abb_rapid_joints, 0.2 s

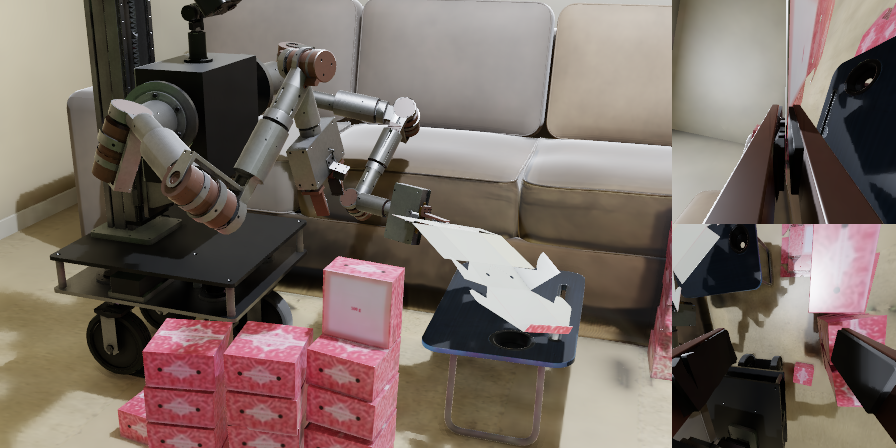R joints -21 42 64 -111 89 123 69, 420 -332 647, 17 22 -96, -3 -97 -23, 72. L joints 8 77 50 -100 18 93 -68, 556 102 465, 96 -29 -3, -11 -27 -96, 3. Camera 944 -1739 1142, -32 88 -34, 94 34 0
T_ROB_R: MoveAbsJ [-20.5,42.3,64.4,-110.6,88.6,122.8,68.6], vmax, fine, tool0;
T_ROB_R: g_MoveTo 72.0;
T_ROB_L: MoveAbsJ [8.3,77.0,50.3,-99.5,18.5,93.2,-67.6], vmax, fine, tool0;
T_ROB_L: g_MoveTo 3.2;

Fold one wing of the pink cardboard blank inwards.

T_ROB_R: MoveAbsJ [-17.8,41.8,60.6,-109.5,88.3,119.3,72.5], vmax, fine, tool0;
T_ROB_L: MoveAbsJ [8.2,75.9,50.3,-99.3,20.6,92.1,-70.1], vmax, fine, tool0;
T_ROB_L: g_MoveTo 0.0;
